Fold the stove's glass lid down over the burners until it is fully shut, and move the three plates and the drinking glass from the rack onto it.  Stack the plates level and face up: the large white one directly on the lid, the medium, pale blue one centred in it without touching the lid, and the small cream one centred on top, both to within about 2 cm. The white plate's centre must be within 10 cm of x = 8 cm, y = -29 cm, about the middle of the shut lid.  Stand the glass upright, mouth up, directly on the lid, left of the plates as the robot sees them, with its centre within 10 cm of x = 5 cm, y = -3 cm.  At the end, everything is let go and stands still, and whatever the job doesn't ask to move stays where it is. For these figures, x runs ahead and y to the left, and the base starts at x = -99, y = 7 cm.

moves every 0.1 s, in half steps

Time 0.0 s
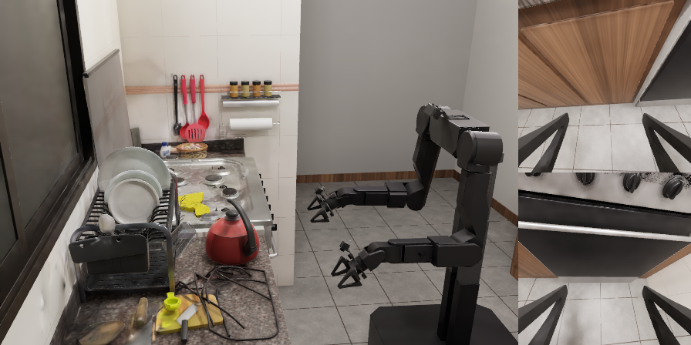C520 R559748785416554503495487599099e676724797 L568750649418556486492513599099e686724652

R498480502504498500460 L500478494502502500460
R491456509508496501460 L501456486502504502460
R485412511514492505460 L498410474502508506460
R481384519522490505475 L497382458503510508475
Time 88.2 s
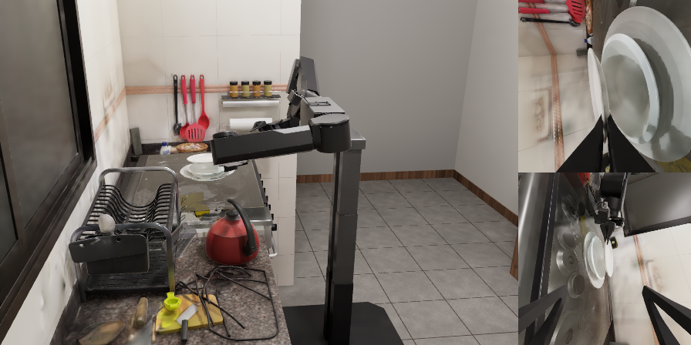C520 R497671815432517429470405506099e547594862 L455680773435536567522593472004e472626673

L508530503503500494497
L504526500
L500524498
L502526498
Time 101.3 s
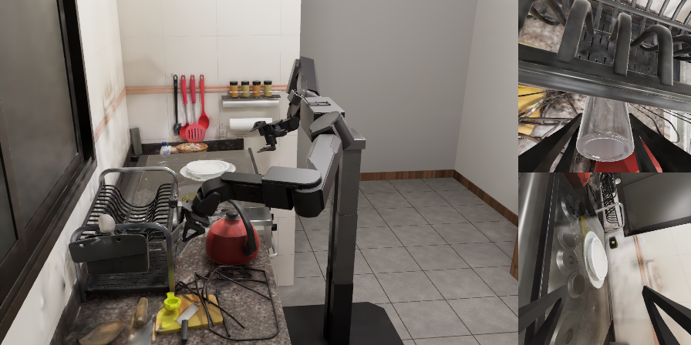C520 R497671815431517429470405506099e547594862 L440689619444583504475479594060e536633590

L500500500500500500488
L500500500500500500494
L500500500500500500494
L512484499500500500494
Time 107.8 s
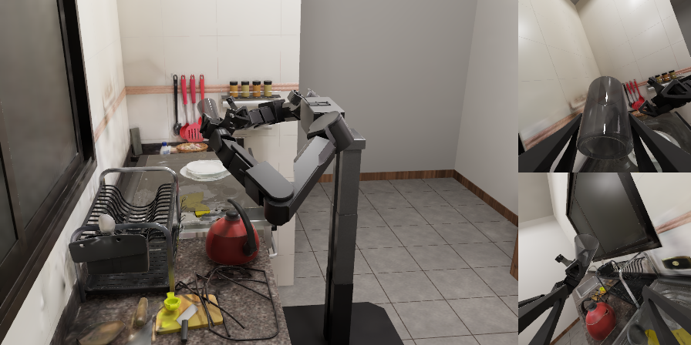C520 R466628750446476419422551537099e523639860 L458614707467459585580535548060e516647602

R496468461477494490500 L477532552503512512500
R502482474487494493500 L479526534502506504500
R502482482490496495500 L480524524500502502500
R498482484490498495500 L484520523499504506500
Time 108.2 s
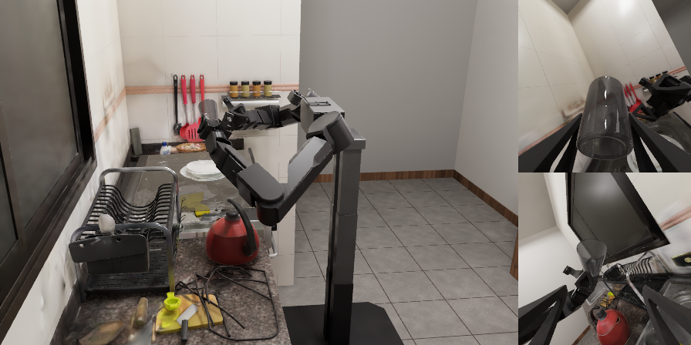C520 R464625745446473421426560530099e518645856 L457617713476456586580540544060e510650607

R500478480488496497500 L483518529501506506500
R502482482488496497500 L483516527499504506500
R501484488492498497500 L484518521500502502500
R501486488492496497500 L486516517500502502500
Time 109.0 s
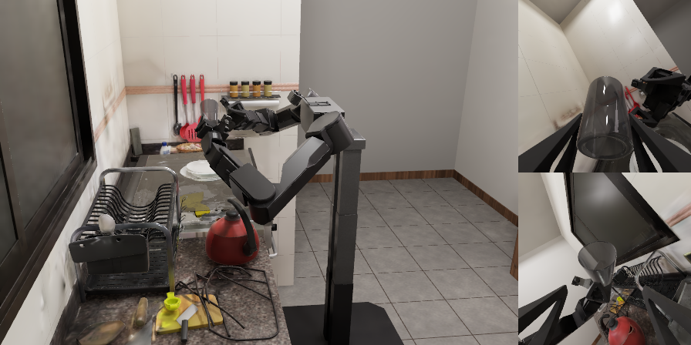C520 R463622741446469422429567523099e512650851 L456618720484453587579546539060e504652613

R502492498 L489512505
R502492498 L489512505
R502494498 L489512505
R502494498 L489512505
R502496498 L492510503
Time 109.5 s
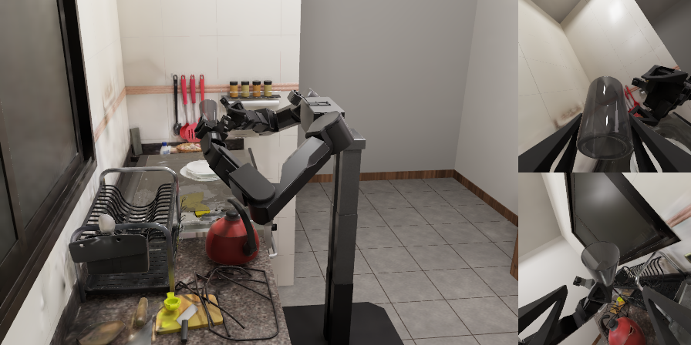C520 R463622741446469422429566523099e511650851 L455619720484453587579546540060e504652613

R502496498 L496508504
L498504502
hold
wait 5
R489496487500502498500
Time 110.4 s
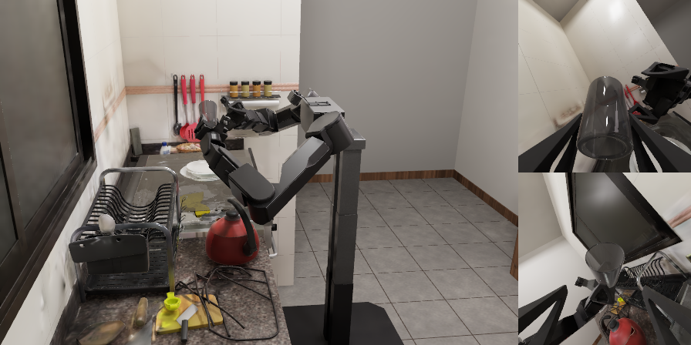C520 R463621741445469422429567523099e510650850 L455619721484454587580546540060e504652613

R481490472
R478480458500500500500
R468484457
R466490459
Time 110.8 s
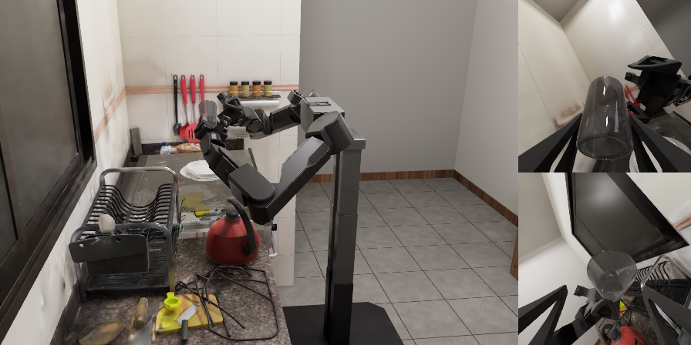C520 R459615733445467423429566523099e500652843 L455619721484454587580546540060e504652613

R462496460e451520449
R463498464e458520454
R463494468
R473496485502504502494
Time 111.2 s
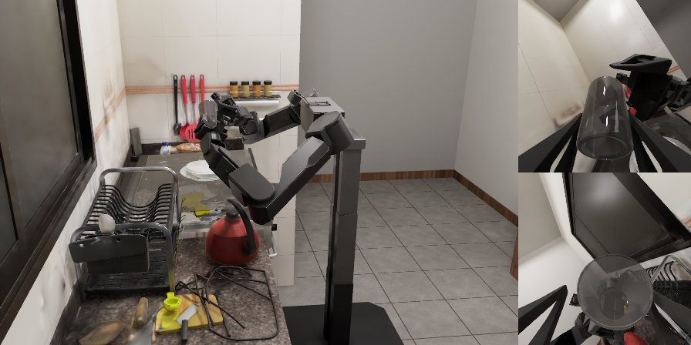C520 R455613726446468422429567522098e493655835 L455619721484454587579546540060e504652613

R480504498502506500494
R488512501502504498488
R492510499502502498488
R494510499502502498488
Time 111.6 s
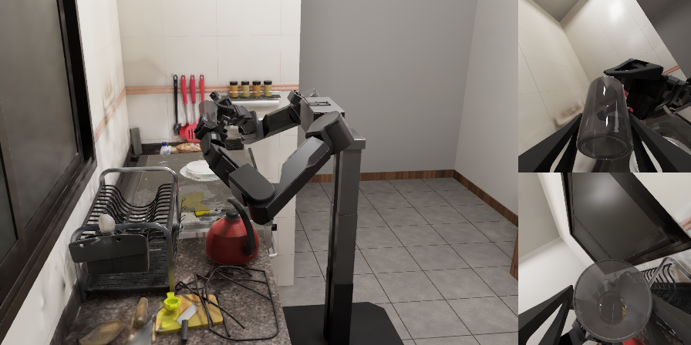C520 R453613726444469423430567524081e492655834 L455619721483454587579546540060e504652613

R494508499502502500488
R496508500500500500488
R498504500500500500488
R500504500500500500488 L500504500
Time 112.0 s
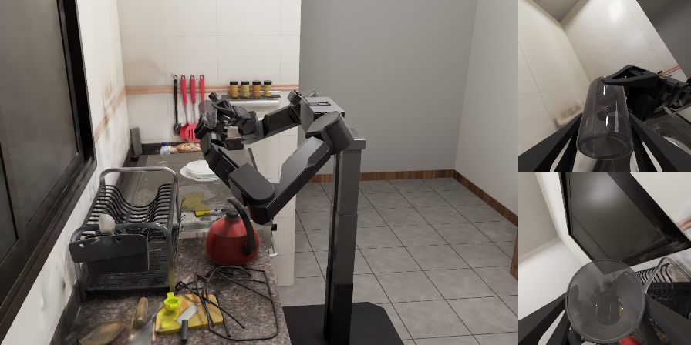C520 R452614726444469423430567524070e492655834 L455619721483453587579546540060e504652613

R500504500500500500494 L500504500
R500504500500500500494
R500504500500500500494 L500504500500502500526
R500504500500500500504 L500504500500502500526
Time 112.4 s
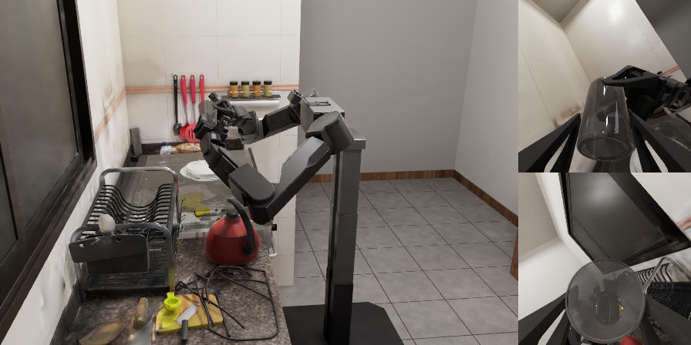C520 R452614726444470423430567525070e492655834 L455619720484453587579546540075e504652613

L498504500500500500518
hold
hold
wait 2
L504514478
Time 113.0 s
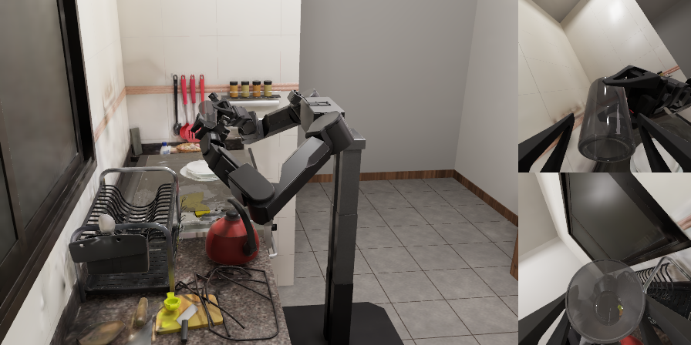C520 R452614726444470423430567525070e492655834 L455619720485453587580546539084e504652613

L508526459
L508536434494494499500
L509542423490492497500
L517536423490492499500
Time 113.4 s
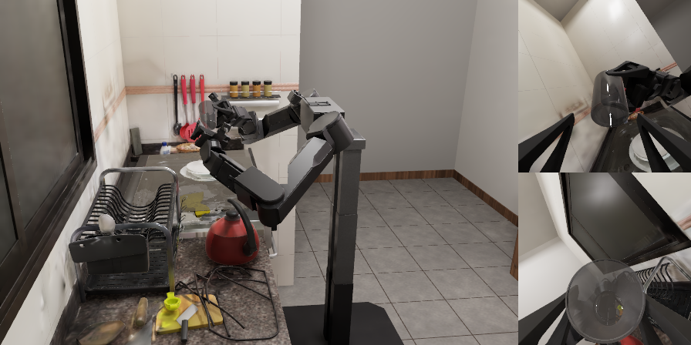C520 R452614726444470423430567525070e492654834 L456624709482456588578547540084e512649605

R500516500512500503500 L529520430482486500500
R502530500522498504500 L538508433472480499500
R500546504534496505500 L546492436468480503500
R495544512539500510500 L545484444470480503500e583452450
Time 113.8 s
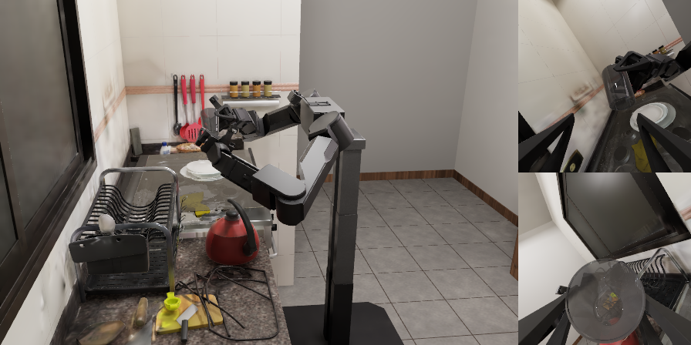C520 R454622724448482416427560532070e493652836 L459627695467474591573554541084e527642595

R493544513539500510500e512466527 L545480452470480503500e580454459
R493548509539498510500e508472519 L547478452469480505500
R493550509537498508500 L547486452466480503500
R489552511539500508500 L545480452468480503500
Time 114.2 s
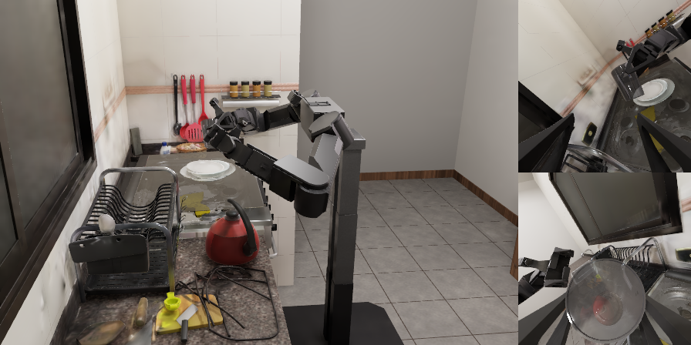C520 R455632724452502412422545544070e493646840 L464625684452495588566564540084e542632588

R489548513539500510500 L545480454468480503500
R491548511539500510500 L545484454466480503500
R491548511539500510500 L543484454467480505500
R493552511539500508500 L541484454468480503500
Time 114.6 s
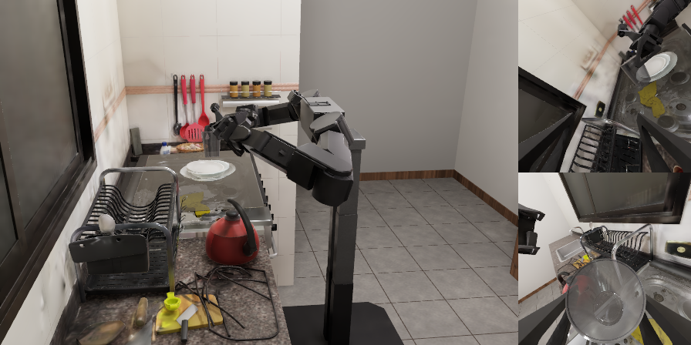C520 R455643724454523414418525551070e492640840 L469622673439514578560572534084e555622585

R491558511539500508500 L532492475480490502500
R491562513539498508500 L520490496494498503500
R491568511531500507500e495502493 L513502507
R489570509526500506500e495514491 L511504509
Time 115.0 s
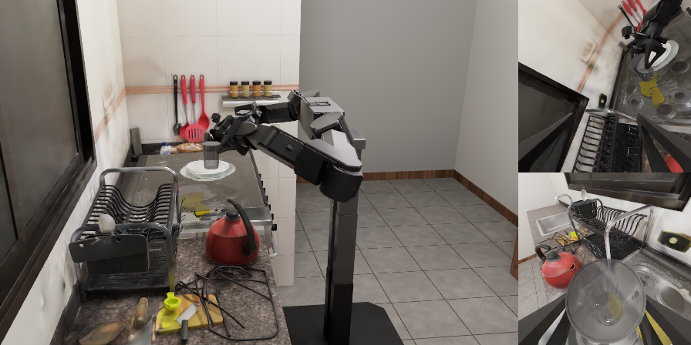C520 R454654726453541422416505553070e490636839 L471621670435518574558575533084e561619585

R495572506520500502500 L511502509
R500584500514500497500 L511502509
R502582498506500497500 L509502507
R500576500 L506502503
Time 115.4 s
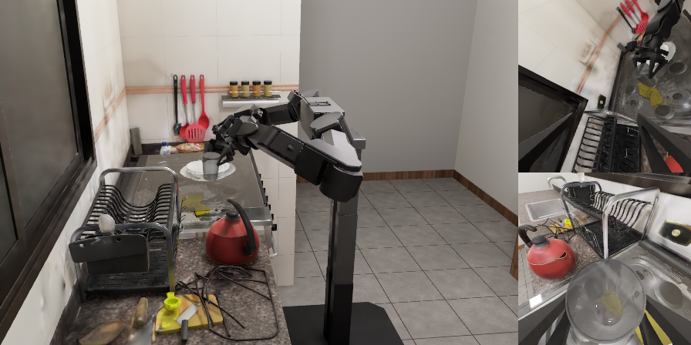C520 R454668726453546424415500553070e489640837 L472621671436518575559575532084e561619585

R498558502
R498546502
R496538500
R498538500
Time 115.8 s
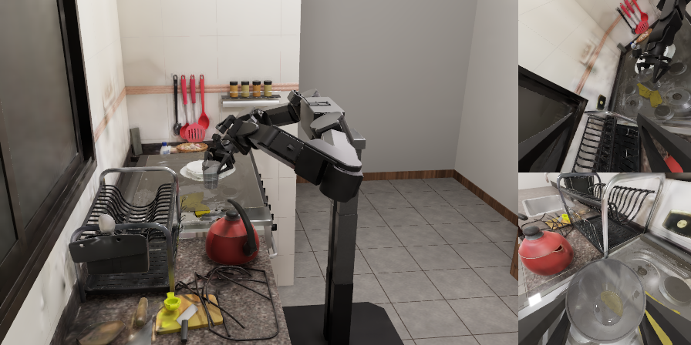C520 R454675726453546425415500553070e490644837 L473621672437518575559575531084e561619585

R498534500e504526496
R500522498e504522496
R500520498
R496510498
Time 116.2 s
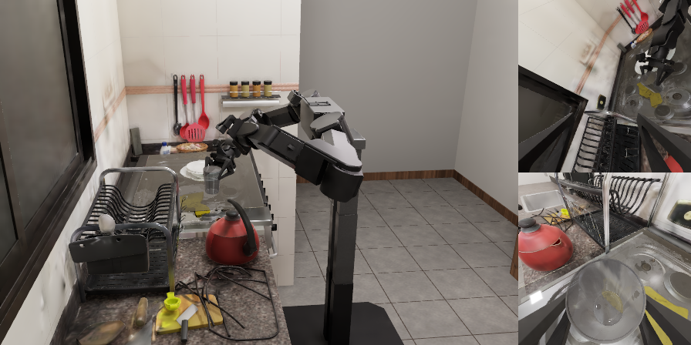C520 R454680726454547425415501553070e491646837 L473621671436518575558575531084e561619585

R494512499
R498518500
R498520500
R500518498
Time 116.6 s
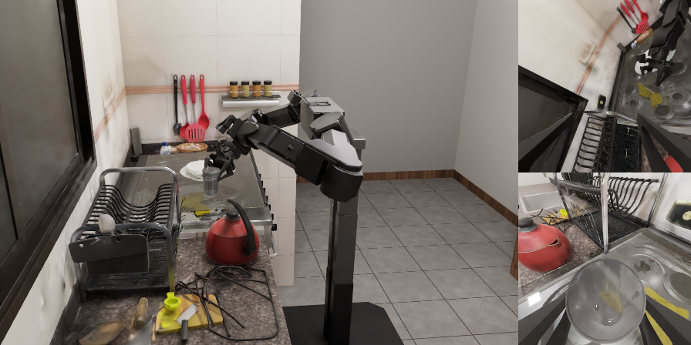C520 R454682726453547425415500553069e491647837 L473621671436518575558575531084e561619585

R500512498
R500506498
R500506498
R500506498
R500506500
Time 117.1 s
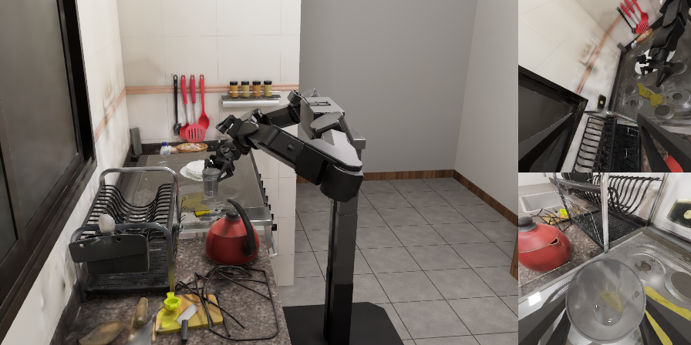C520 R454682726453547425415501553069e491648836 L473621671436518575558575531084e561619585

hold
R500504502
hold
hold
R500504502
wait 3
R500504502502500500531
R500504500502500500531
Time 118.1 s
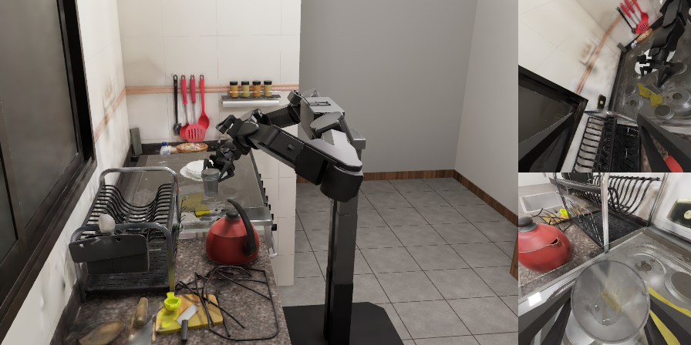C520 R454682726453546425415501553087e491648836 L473621671436518575558575531084e561619585

R500502500500500500521
hold
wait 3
R511492515
R521482532
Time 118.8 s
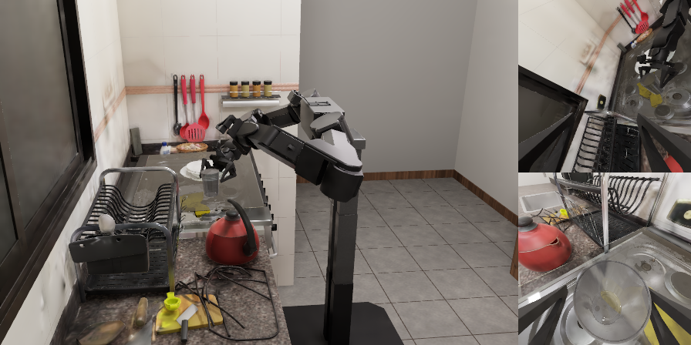C520 R454682727453546425415500553099e492647837 L473621671436518575558575532084e561619585

R531468553
R538462564
R526466543
R529452537
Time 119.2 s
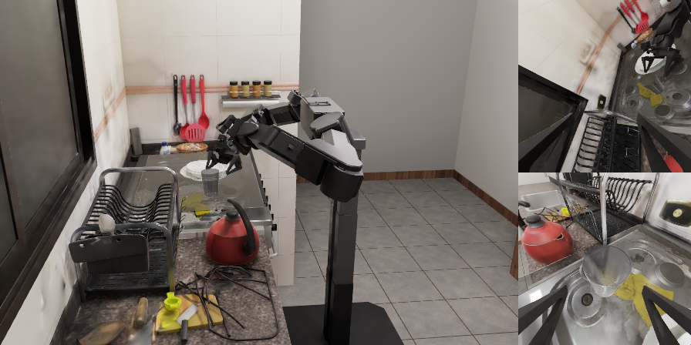C520 R460678736453548426416501554099e500641846 L473621671436518575558575532084e561619585

R530436541
R533408551
R523388550499502506500
R525384537497498508500e556452540
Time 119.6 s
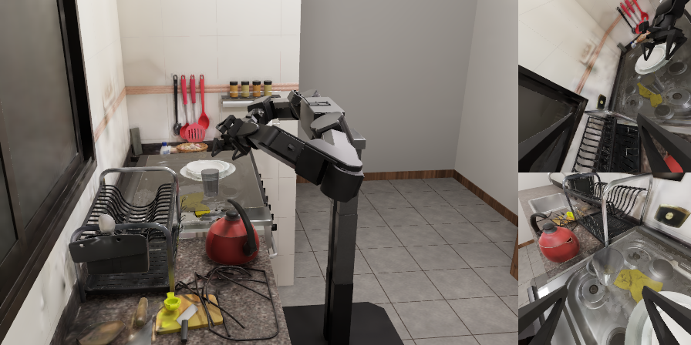C520 R466663744455549426416504554099e508633853 L473621671436518575558575532084e561619585

R525392535499498508500e557460536
R514432523499500508500
R505466511499500510500
R504490500
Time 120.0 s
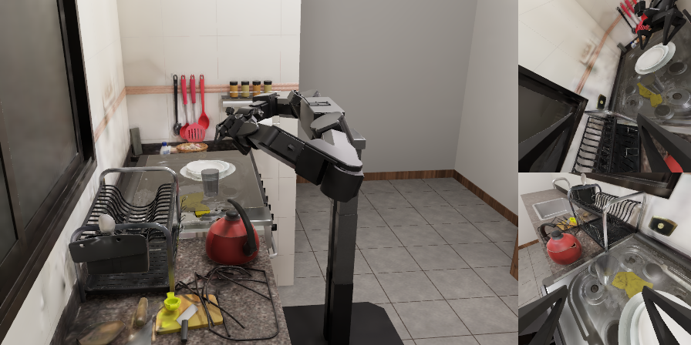C520 R467653748454548425416502553099e514629857 L473621671436518575558575532084e561619585

R506494501
R506494501
R506494501
R502494502
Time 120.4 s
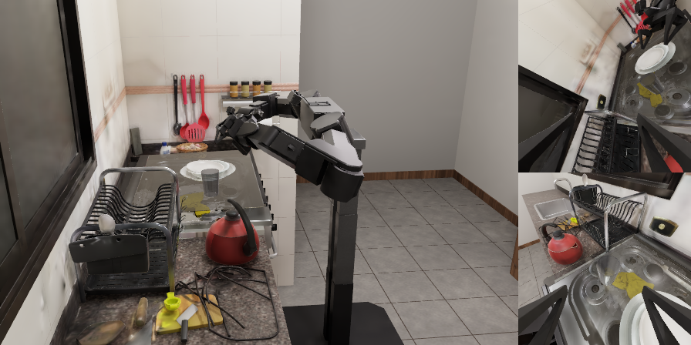C520 R468653748454548425415502553099e514628857 L473621671436518575558575532084e561619585

R500496504
hold
hold
hold
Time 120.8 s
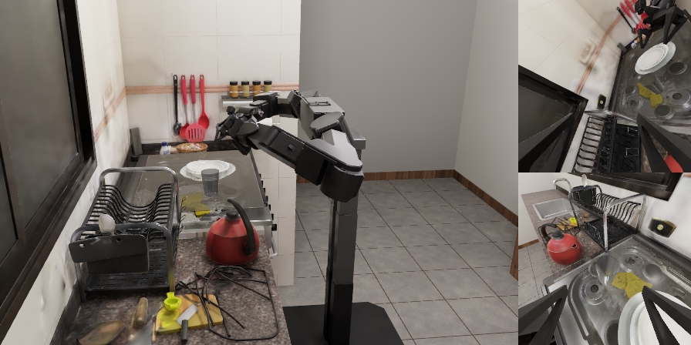C520 R468652748454548425415501553099e514628857 L473621671436518575558575532084e561619585

hold
hold
hold
hold
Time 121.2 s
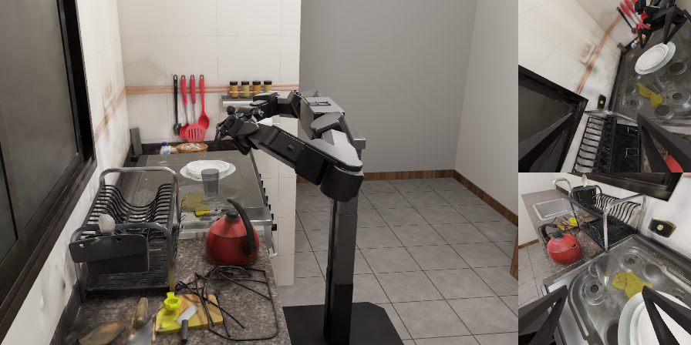C520 R468652748454548425415501553099e514628857 L473621671436518575558575532084e561619585

hold
hold
hold
hold
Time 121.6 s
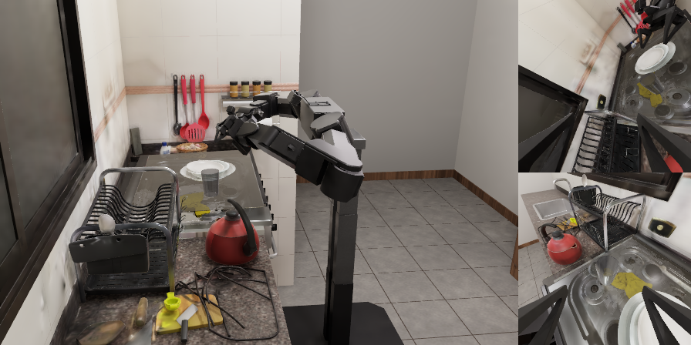C520 R468652748454548425415501553099e514628857 L473621671436518575558575532084e561619585

hold
hold
hold
hold
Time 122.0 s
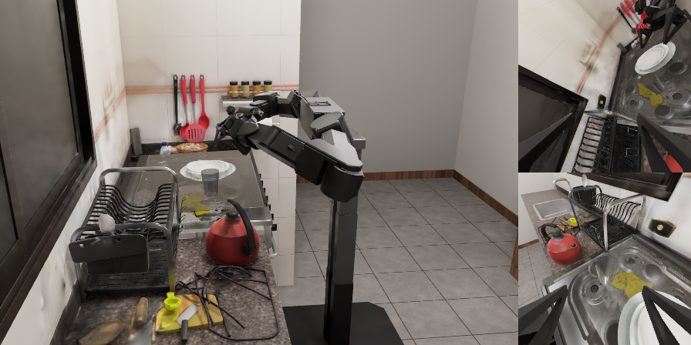C520 R468652748454548425415501553099e514628857 L473621671436518575558575532084e561619585

done
